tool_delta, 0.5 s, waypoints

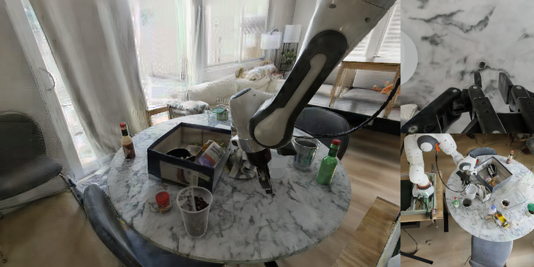R 221 468 508, 34 94 -8, -23 0 -97, 28. Camera 506, -1 45 89, 100 3 0

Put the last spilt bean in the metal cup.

R518496527500500500499
